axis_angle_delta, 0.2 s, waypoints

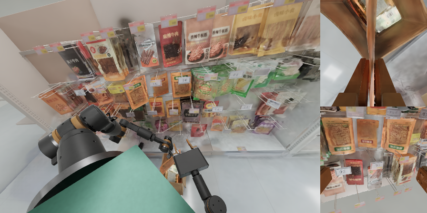R 378 271 800, 45 89 5, -89 45 -1, 72. L 408 392 443, 9 0 -100, 9 100 1, 4. Base. Head 49 43. Camera 126 40 1356, 45 64 -62, 73 -66 -16

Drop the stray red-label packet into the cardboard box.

left position: 0.2 -0.1 -1.1; rotation: -0.50 -0.51 -0.70 0.4; gripper: 0.2
base: 0.0 0.0 0.0
head: -0.1 0.0
